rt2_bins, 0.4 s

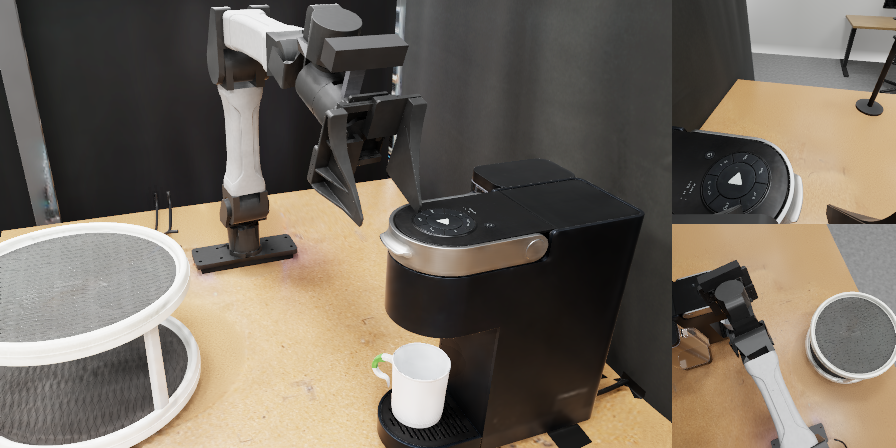R 488 61 319, 93 14 -34, 16 -99 2, 74. Camera 1026 -206 603, -83 32 -45, 35 93 1

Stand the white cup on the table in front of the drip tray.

0 106 128 105 130 116 136 0
